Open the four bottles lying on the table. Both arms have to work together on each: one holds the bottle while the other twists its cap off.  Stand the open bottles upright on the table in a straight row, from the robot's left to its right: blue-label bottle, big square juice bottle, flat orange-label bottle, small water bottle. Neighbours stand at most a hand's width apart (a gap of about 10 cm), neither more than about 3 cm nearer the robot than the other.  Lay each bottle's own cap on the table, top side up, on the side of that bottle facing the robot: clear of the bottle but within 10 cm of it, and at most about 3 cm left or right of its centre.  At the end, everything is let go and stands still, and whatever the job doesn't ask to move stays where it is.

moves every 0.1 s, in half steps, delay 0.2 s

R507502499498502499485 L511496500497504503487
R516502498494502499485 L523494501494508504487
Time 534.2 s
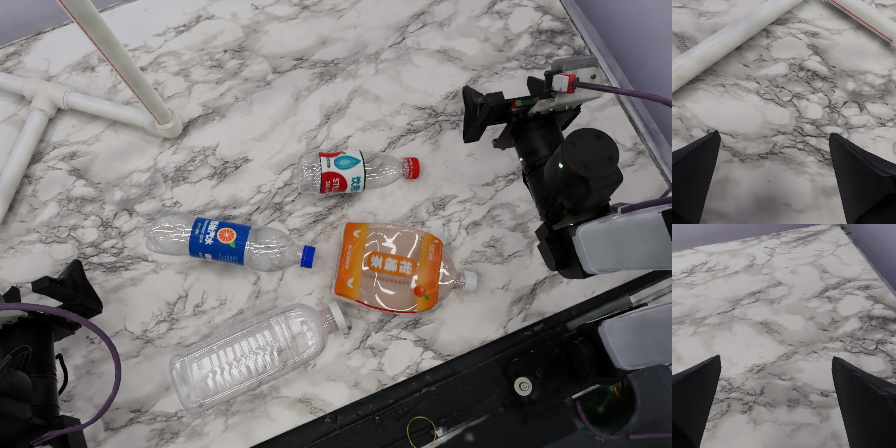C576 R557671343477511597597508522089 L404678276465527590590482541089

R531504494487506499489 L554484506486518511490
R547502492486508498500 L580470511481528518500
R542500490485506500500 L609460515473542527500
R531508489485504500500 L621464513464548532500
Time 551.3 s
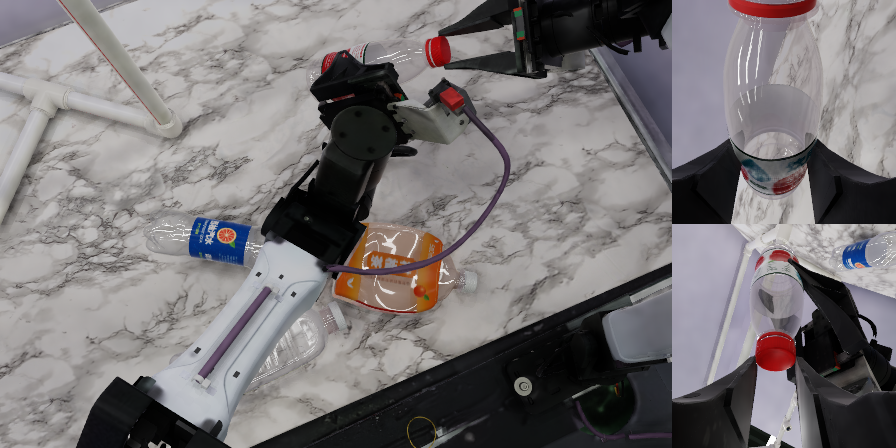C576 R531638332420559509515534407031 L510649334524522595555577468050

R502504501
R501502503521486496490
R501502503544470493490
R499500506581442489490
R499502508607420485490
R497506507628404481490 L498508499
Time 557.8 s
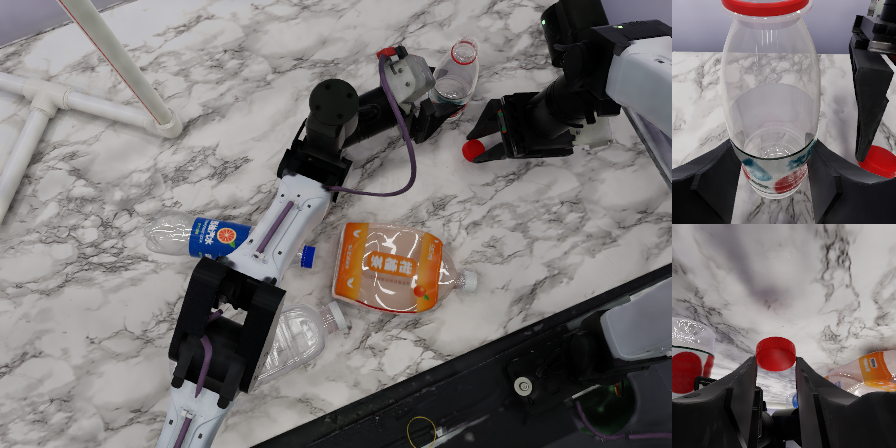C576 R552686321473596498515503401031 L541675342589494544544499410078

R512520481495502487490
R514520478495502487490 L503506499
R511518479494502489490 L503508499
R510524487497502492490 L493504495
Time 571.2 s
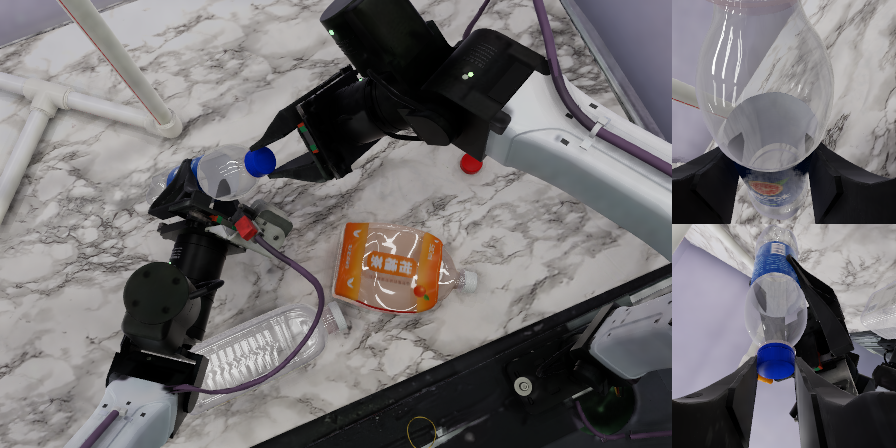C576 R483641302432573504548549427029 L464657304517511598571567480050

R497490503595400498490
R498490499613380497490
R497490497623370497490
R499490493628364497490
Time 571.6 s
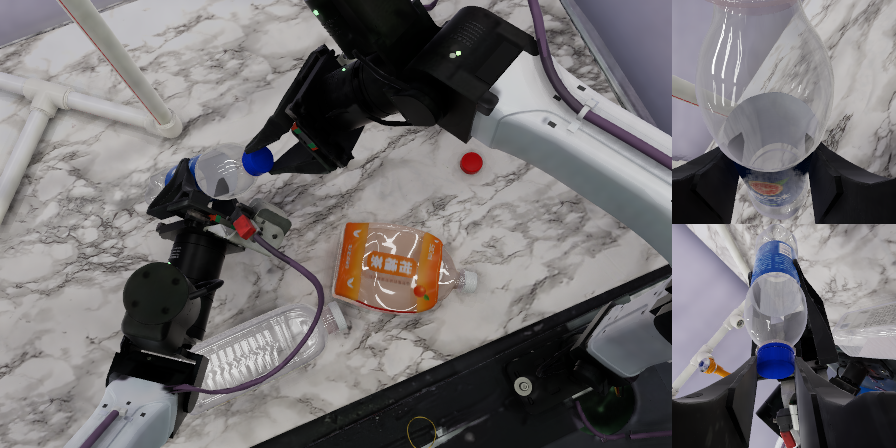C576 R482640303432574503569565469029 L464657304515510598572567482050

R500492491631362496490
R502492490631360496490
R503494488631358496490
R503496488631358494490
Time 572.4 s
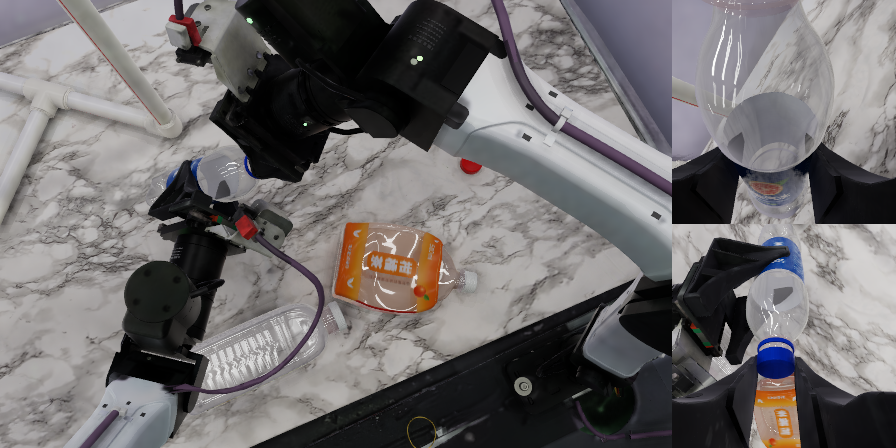C576 R480638302434575502513509599029 L464659304516513598571567479050

R522478494594402499490 L499488502
R529470499564434499490 L497488501
R534462502540460502490 L498492499
R533462504523480503490 L498496499
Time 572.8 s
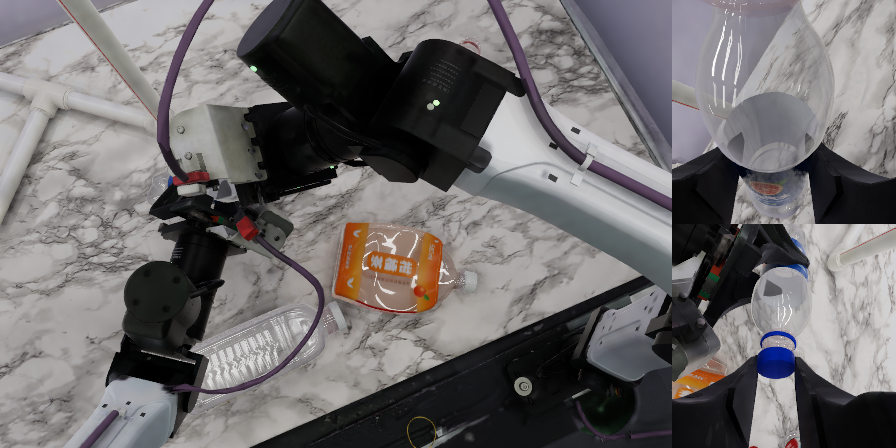C576 R482636299435576501464467587029 L465658304517511598571568480050

R533464504514490504490
R523470501507496503490
R517476505505498504490
R510480507505500504490
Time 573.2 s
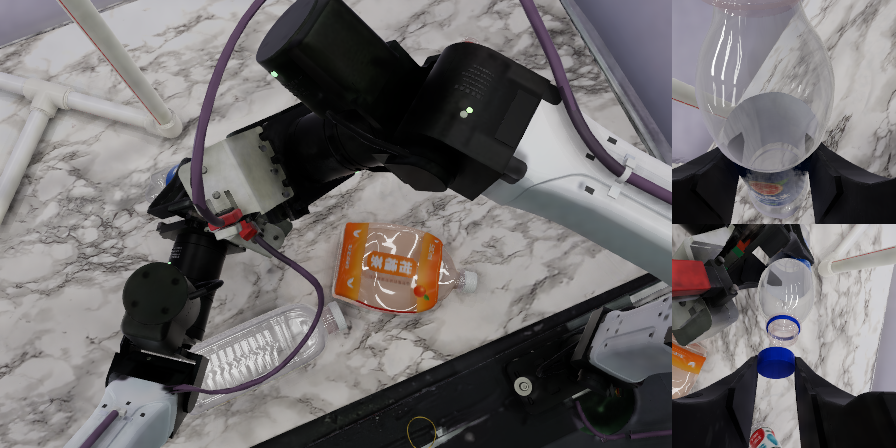C576 R485633298435576501455461580029 L464657304516510598571568481050

R508478508504500506490 L501504498
R505476509505500509490 L501504498
R503476508505500509490 L501506498
R503478508505500509490 L501506498
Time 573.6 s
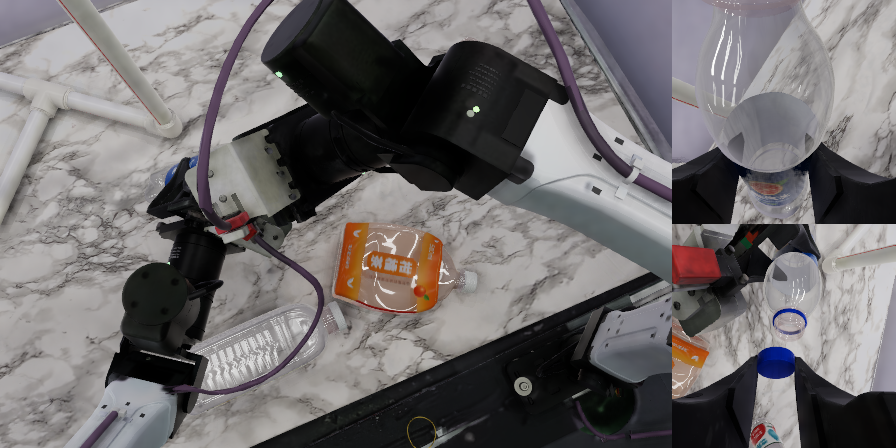C576 R486633298436577501454461580029 L464657304516510598571568481050

R500480504503500508490 L501506498
R497488501502500505490 L501504498
R493496501 L501504498
R493502501 L501504498
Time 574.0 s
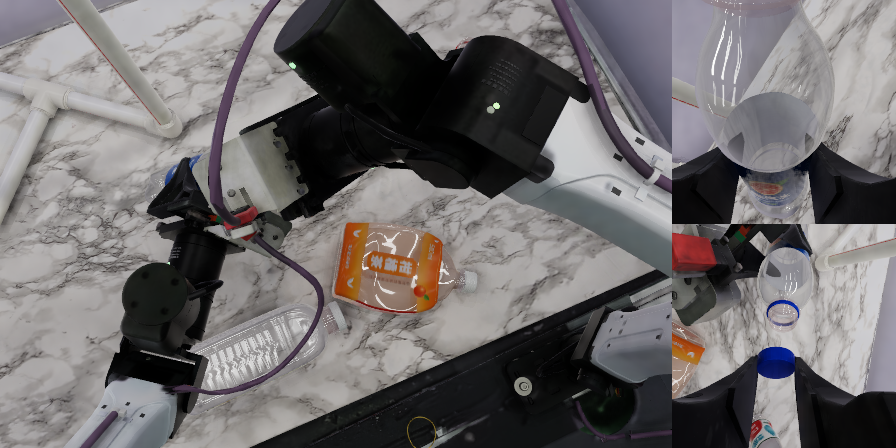C576 R488630299434575503456459580029 L464657304516510598571567481050

R494504499 L501504498
R496504500 L501504498
R496506498 L501504498
R498506499 L501504498
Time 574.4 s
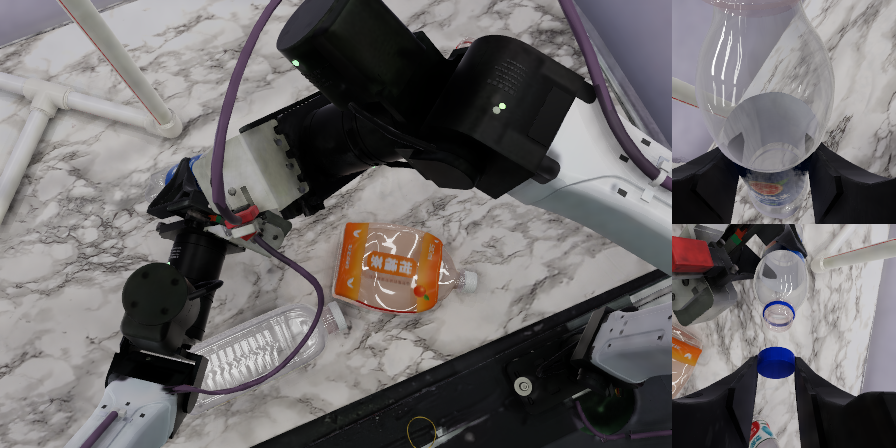C576 R487629299433574503457458579029 L464657304516510598571567481050

R498506499 L498504499
R498506499
R498506499
R498506499
R498506499
R500506500
R500506500
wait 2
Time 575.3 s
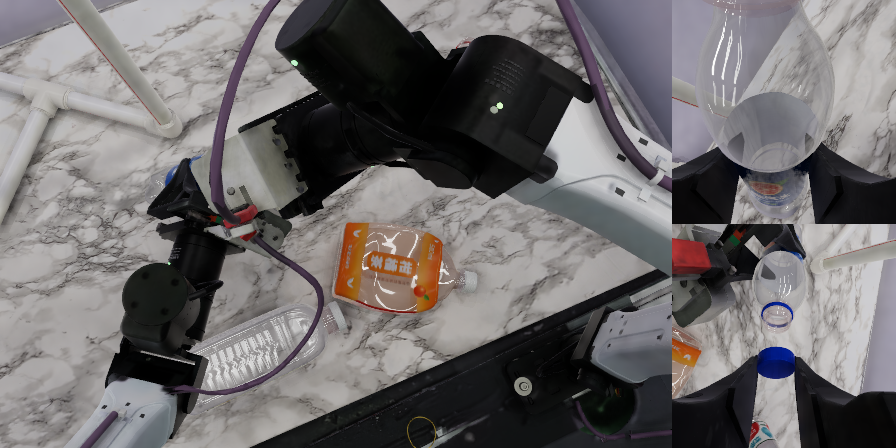C576 R487630299433575503456458580029 L464657304516510598571567481050

hold
L498500499500502491490
L496500500499502482490
L486496503498504455490
L479490504500508430490
L467474505499508408490
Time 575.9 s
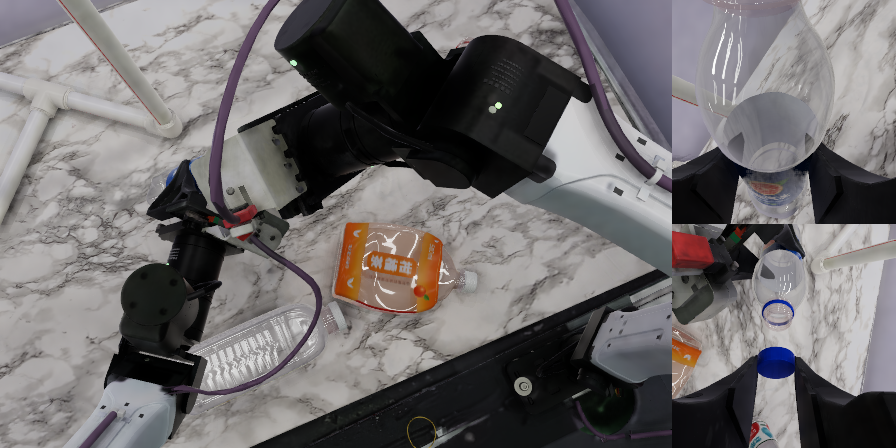C576 R487630299433575503456458580029 L463658304517511598575563480050

L465460505498508394490
L478466506498510403490
L489472506500512415490
L505500504503512443490
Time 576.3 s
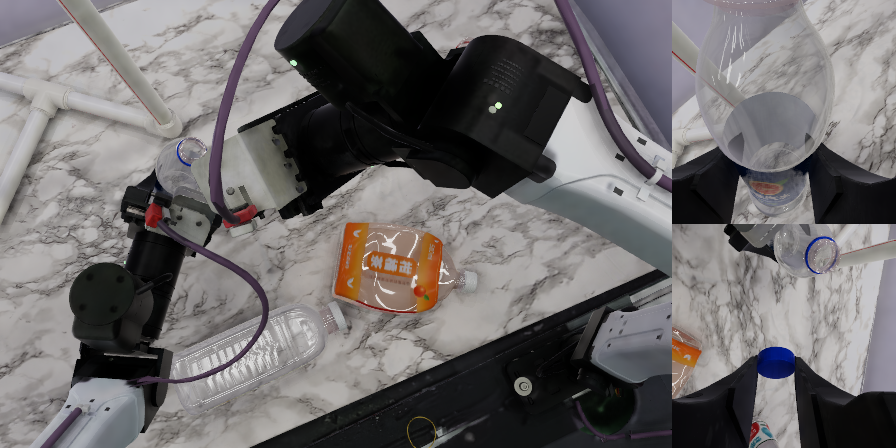C576 R487630299433575503456458580029 L453657305518507598595524481050

L513534506504510465490
L513556506501508483490
L510560502501506492490
L506530502506504496490
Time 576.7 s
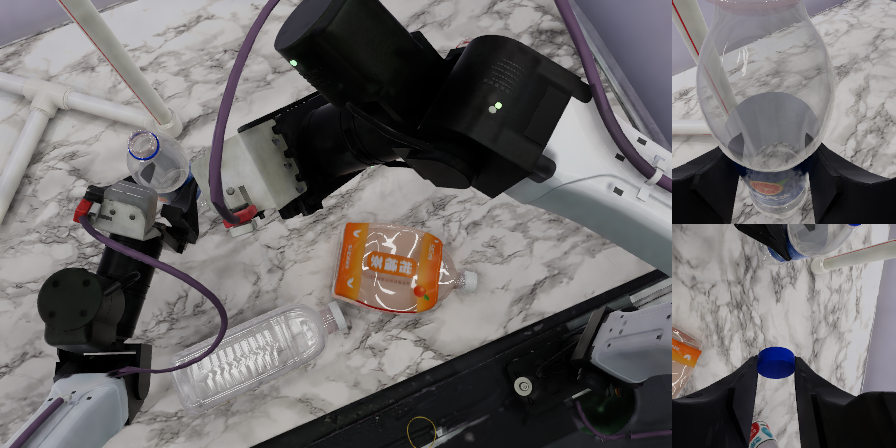C576 R487630299433575503456458580029 L452660305522504598598501478050

L504508506512504498490
L502500505509502500490
L500500504506502501490
hold
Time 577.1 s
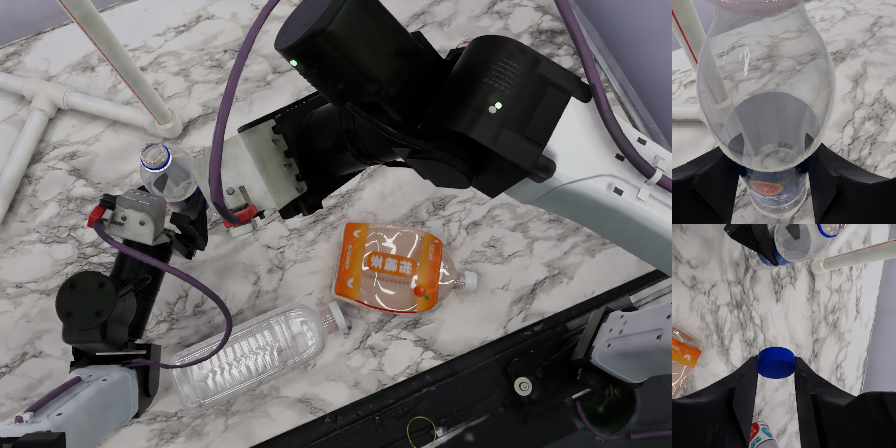C576 R487630299433575503456458580029 L453664305523503597597500477050

L499504502
L499506502
L499506502
L499506502502500501530
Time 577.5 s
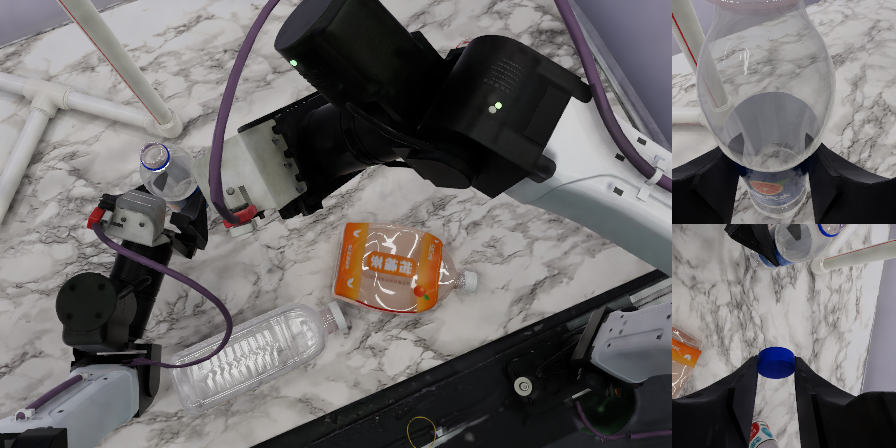C576 R487630299433575503456458580029 L453663305523502597597500477050

L499506502502500501530
L499502502502500501528
hold
hold
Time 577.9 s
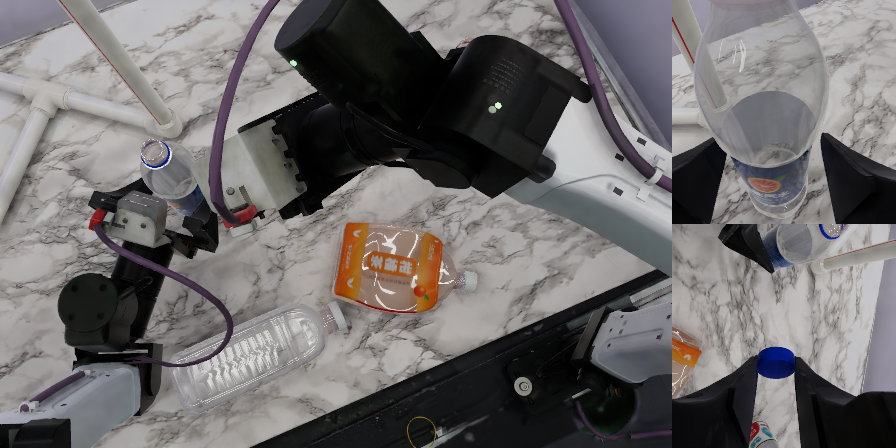C576 R487630299434575503456458580029 L453664305524500597597500476078

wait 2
L496496489
L494492478
L488480453
L484462436
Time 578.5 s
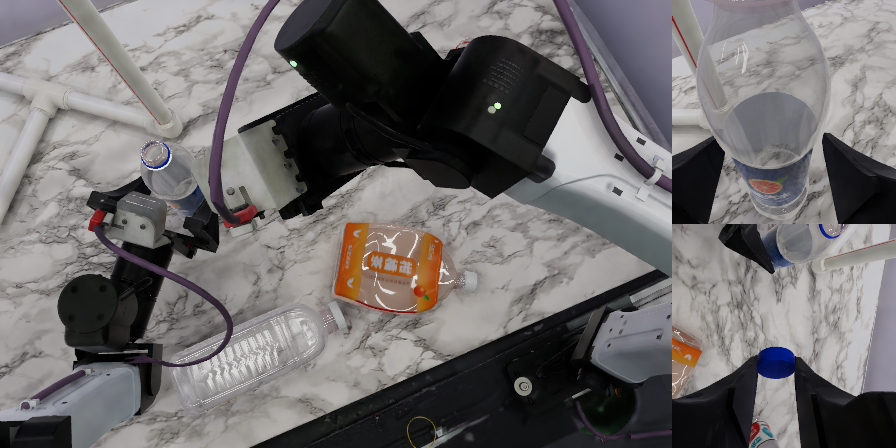C576 R487630299434575503456458580029 L453665304523501597597500477078

L484440421
L488438412504504502500
L525462408499510506500
L558484405495514511500
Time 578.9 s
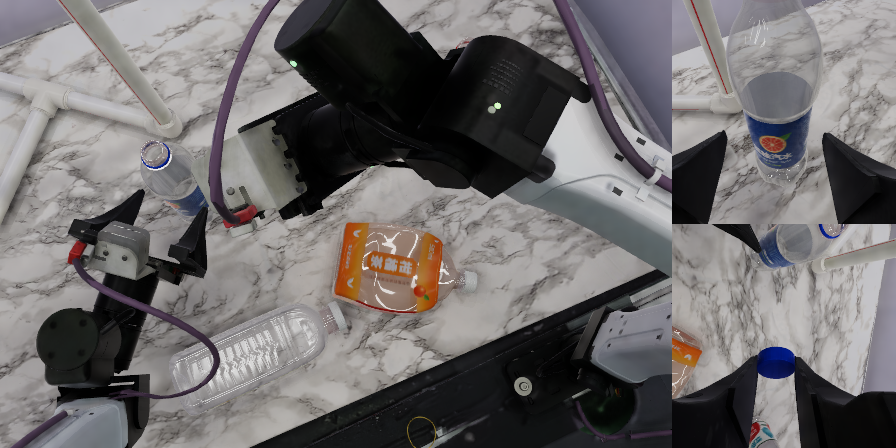C576 R487630299434575503456458580029 L449658293522499597597501478078

L599508408494522519500
L623522407493526525500
R496508494500500496490 L628526412495528531500
R490518487500500491490 L621528417496528535500
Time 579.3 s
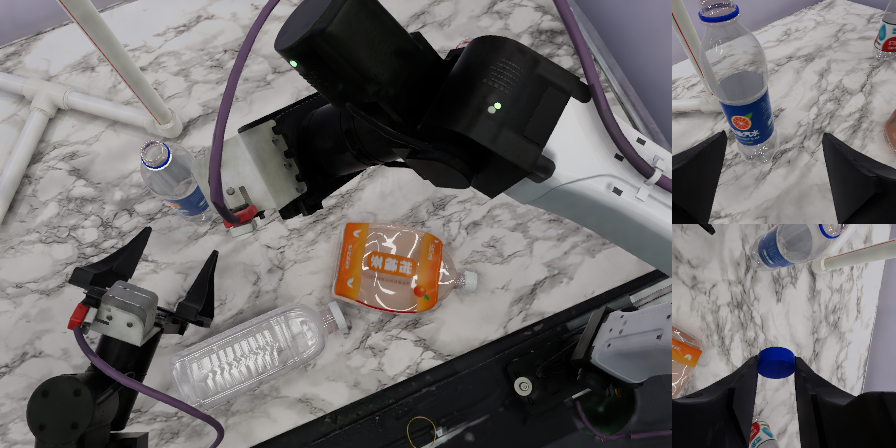C576 R487630299434575503456458580029 L462654278534498594594507466078

R479546469500502480490 L615526426498528540500
R468568449502504470490 L610530432498528545500
R461592424509506460490 L605542434501528553500
R461606413514510452490 L601550437505528559500
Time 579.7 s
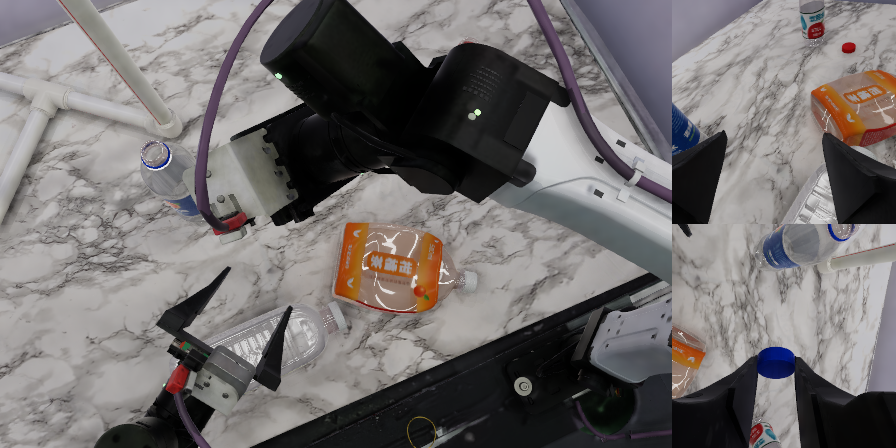C576 R484636296438579502453462580029 L485654265554501584582521447078

R468610408523514451490 L593548442512526562500
R474608408531516454490 L590540448521526562500
R471594435525518463490 L575530463524520554500
R466582459520520469490 L562520472526516546500
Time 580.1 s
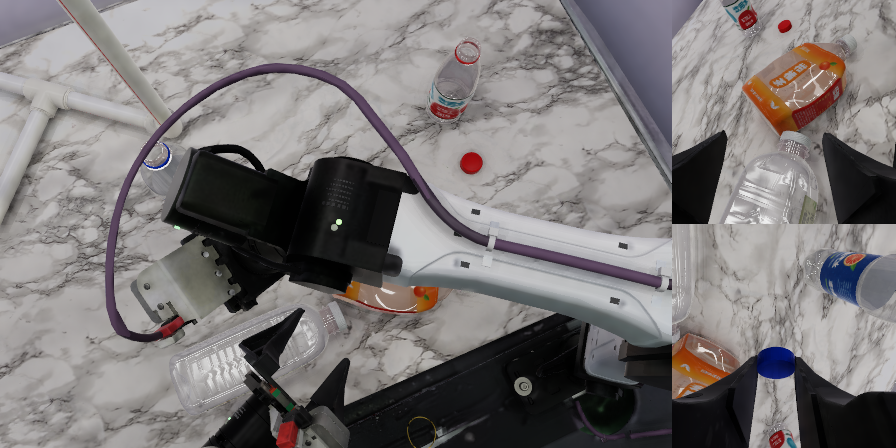C576 R476656277460591506443470577029 L503662252568516571561541432078

R455570504498524475490 L540506487524508535500
R445562537481528479490 L529494498520504524500
R448550549469526482490 L517486505515500515500
R458544552461524485490 L511482509512498507500
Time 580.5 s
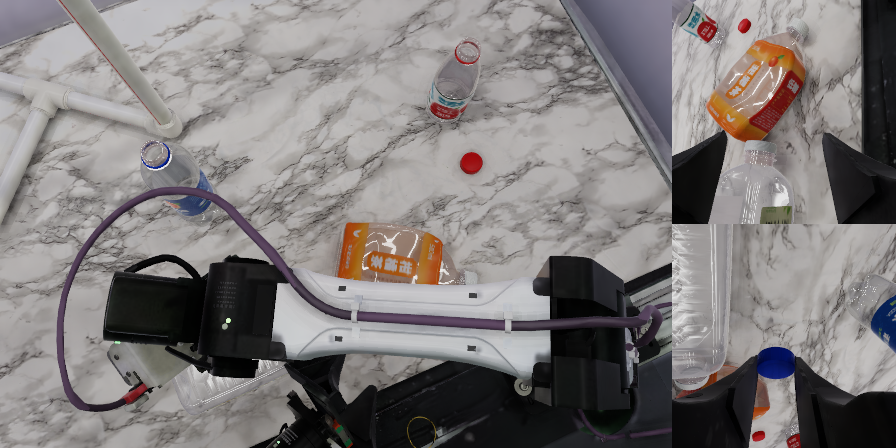C576 R468671271475596510444477580029 L511668246572524566544558431078

R478546536461518485490 L509482508507498503500
R491548516463512486490 L509484508506498502500
R504552495472506488490 L510484507
R512556488482502490490 L510484507
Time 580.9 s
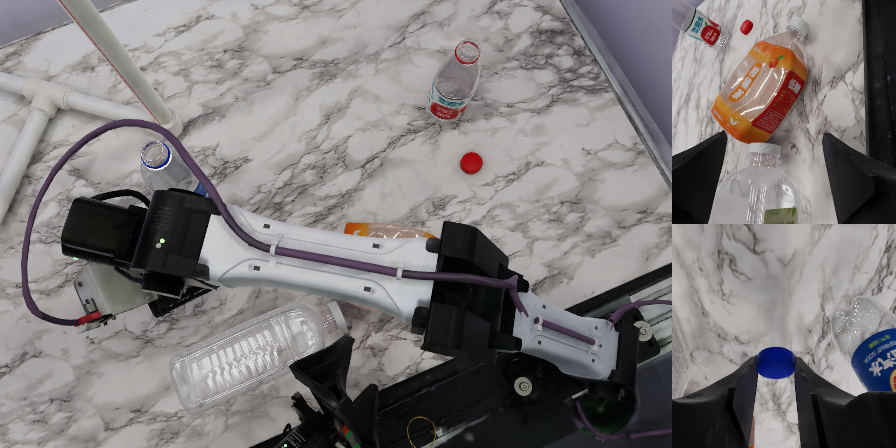C576 R459681282478598498455492589029 L511668246571524566542561433078

R513546484490500493490 L509486504
R505540489494498499490 L506492502
R496522494
R491510496499498506490
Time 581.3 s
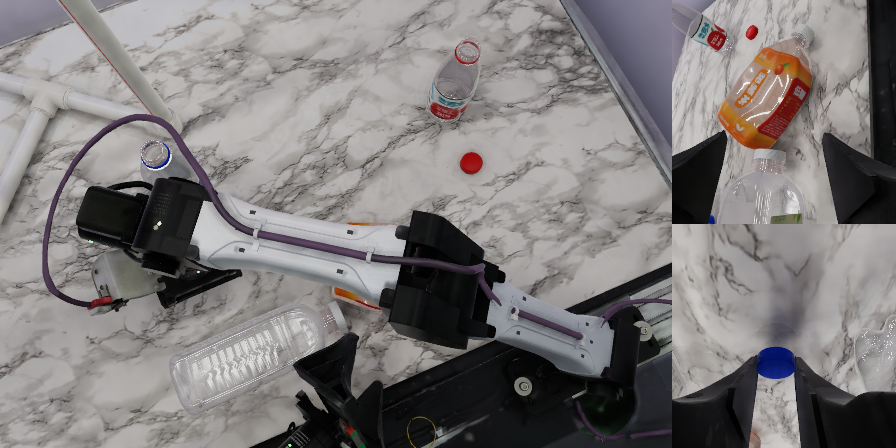C576 R462692281485598491456502590029 L513666247570523567543562434078

R490492498499498506490
R491486500499498506490
R491486500499498506490
R491486500499498506490
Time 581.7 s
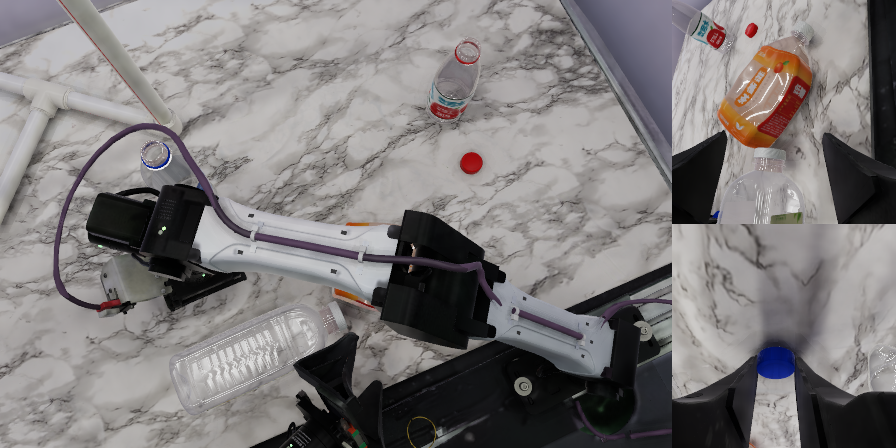C576 R462694281485598490456502590029 L512667247570524567542563434078

R490486498499498506490
R490486498499498506490
R490486498499498506519
R491488500499498506519
R494488499500498504518
R503488499
R507488499
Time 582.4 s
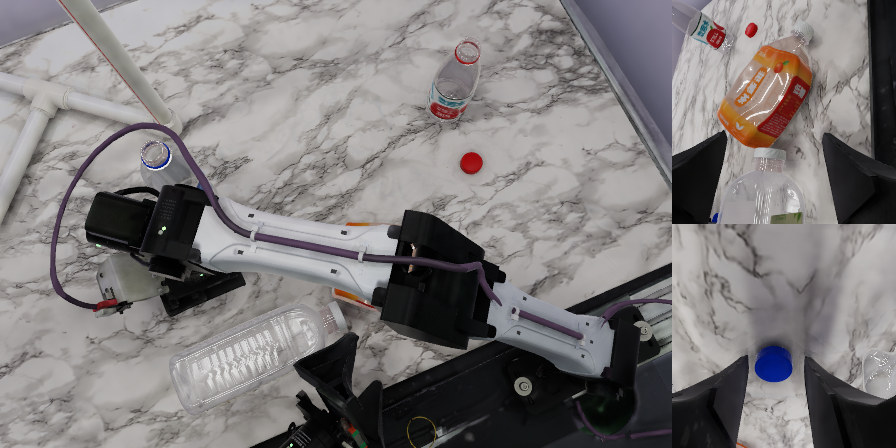C576 R460695281482598490456501590047 L512666247570524567542563434078

R509488500
R508488501
R508490501
R506492501
R504498500
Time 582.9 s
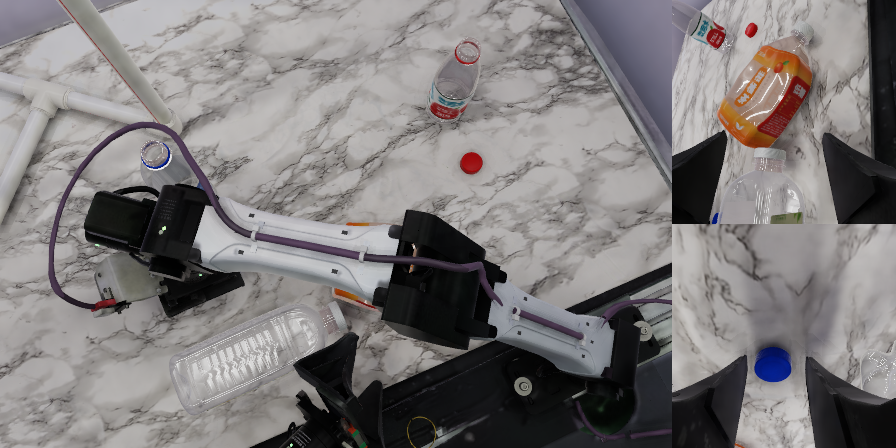C576 R460693281482598490456501590047 L512666247570524567542563434078

hold
hold
hold
R497498503
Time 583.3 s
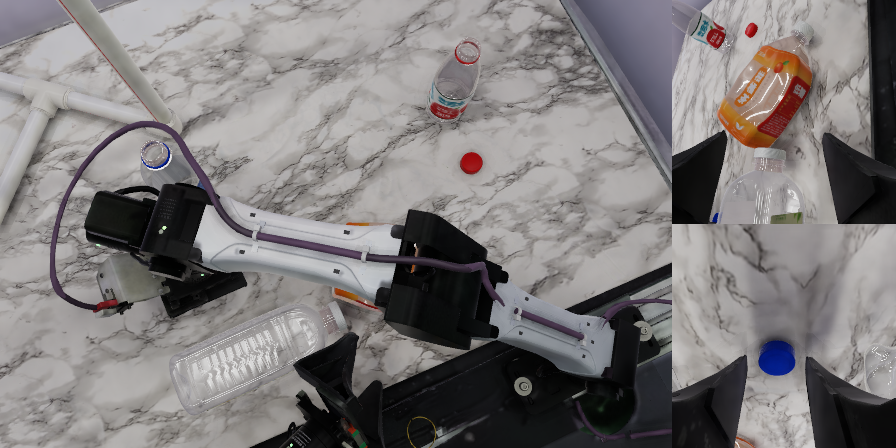C576 R461693280483598489456502590047 L512666247570524567542563434078

R497498503
R497498503
hold
hold
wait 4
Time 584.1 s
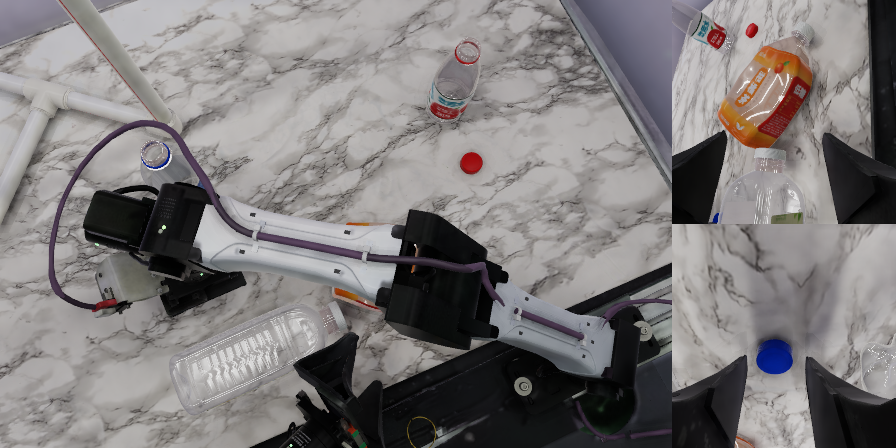C576 R461693281483598490456501590047 L512666247570524568542563434078

hold
R500490500
R501476498
R509450500500502500500
R518434499
R548434501500506500500
R570432504500510504500
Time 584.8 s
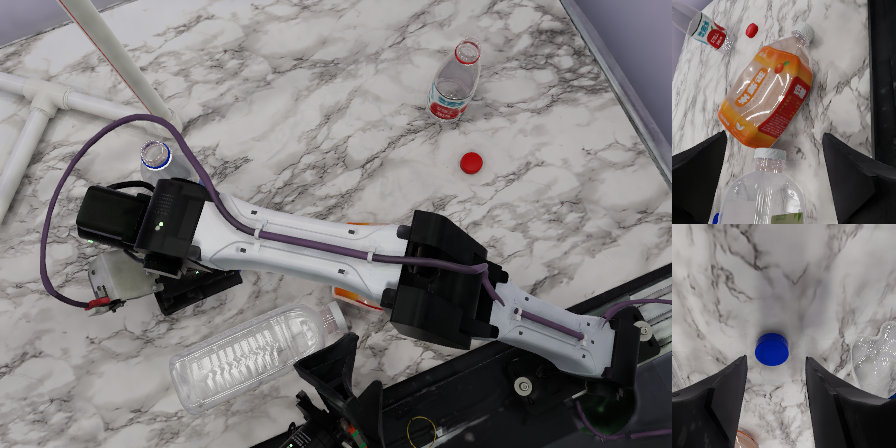C576 R460688281482598490456501590047 L512666247570524568542563434078

R603432510501516507513
R608434518503522512513
R614442530505528518510 L493492506503498499500
R619454532505532518500 L484484511503496497500
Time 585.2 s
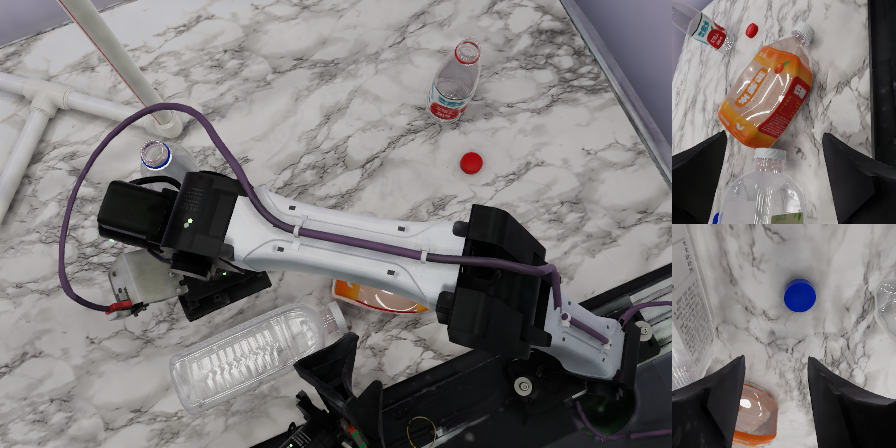C576 R475676279481598491458500591059 L512666247570524568542563434078

R629462530505536518500 L462460527510488491500
R630460526505538518500 L443446541516482489500
R633464525504540517500 L428444550517478492511
R636466522504542515500 L428454545513480495511
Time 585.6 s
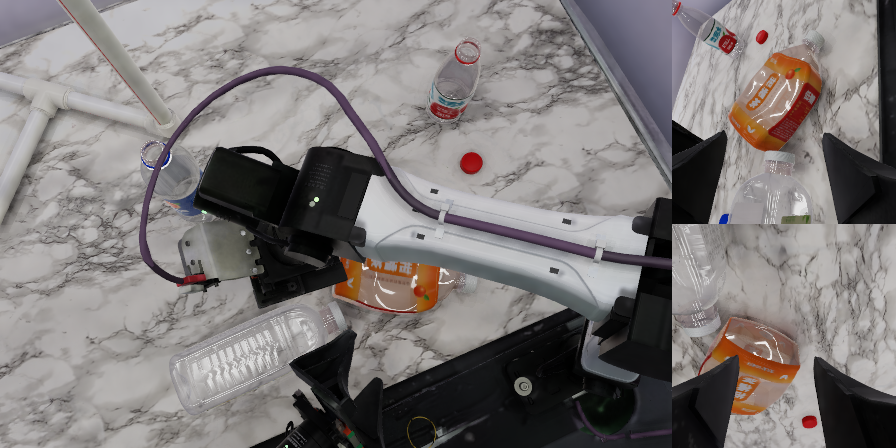C576 R497665283473596498471494595060 L510659250568515571549563440078

R633484516502542512500 L443476530508486501508
R629500510499540508500 L459496519502492505500
R609538495493532501500 L480518506496498509500
R596572480486524498500 L488530502493500510500
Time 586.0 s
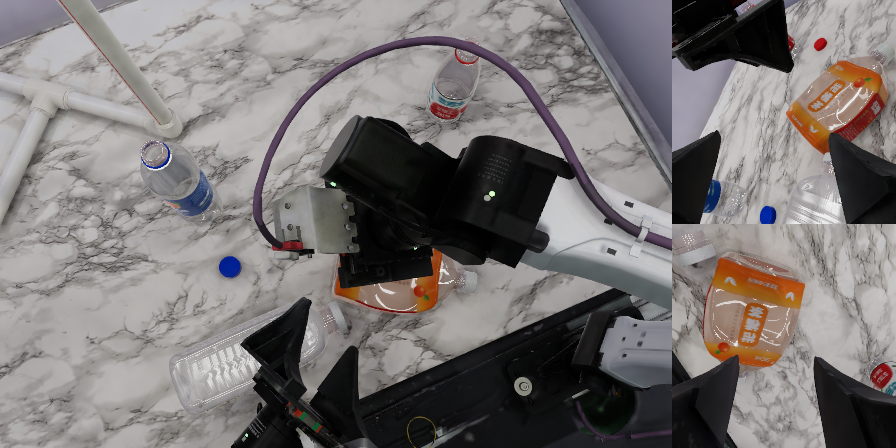C576 R518657286463593507490488599060 L501648257561503579559564452089

R597598462481518498500 L494530499493500510500
R604606451478518506500 L492530499494500508500
R599590452481522514500 L491530500494500508500
R590572454485524520500 L491530500492500508500
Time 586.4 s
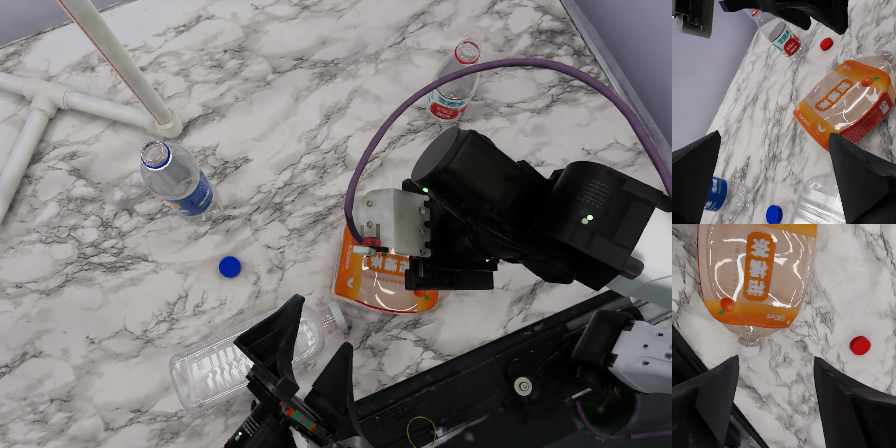C576 R537667282465593507501493600060 L500648257561503579559565452089

R556568466488520519500 L494530499492500508500
R534574471485516513500 L494528498492500508500
R504570480486508507500 L496524498495500507500
R487562490488502503500 L496518498496500505500
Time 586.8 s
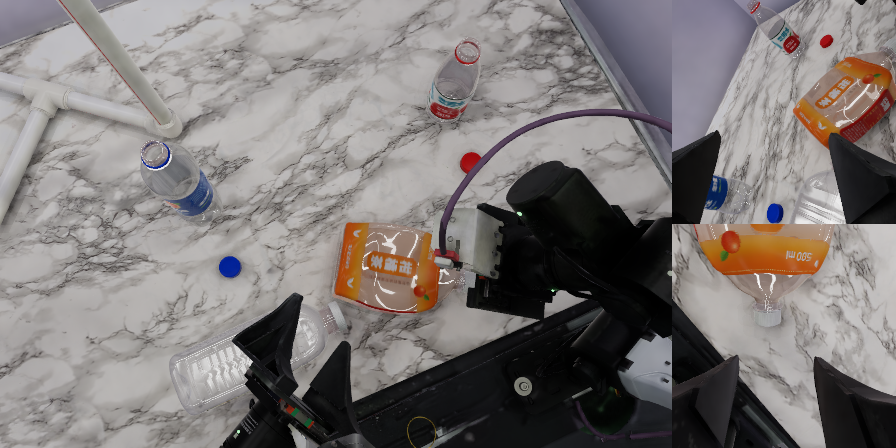C576 R551674277457589511516495599060 L500649257561505579558565451089

R479540498492500503500 L496512498
R481528498492502503500 L496510498
R487524494492502503500 L497506497
R492524492490502502500
